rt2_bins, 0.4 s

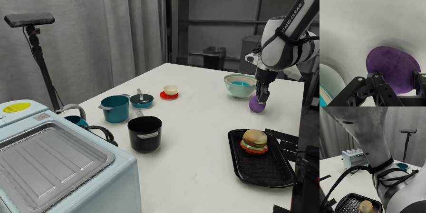R 385 -399 42, 6 -17 -98, -33 93 -18, 41. Camera 294 501 445, 49 -74 -45, -84 -54 -3

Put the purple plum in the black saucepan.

0 129 131 147 128 128 127 143
